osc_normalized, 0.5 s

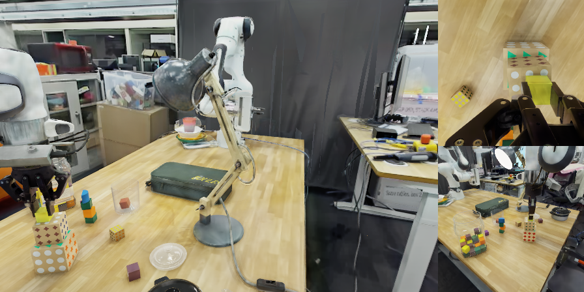R 403 130 151, 0 0 -100, -65 76 0, 25. Camera 145 -471 479, 83 46 -31, 49 -87 2

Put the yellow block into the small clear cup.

[0.387, 0.053, 0.134, -0.001, -0.004, -0.003, 1.00]
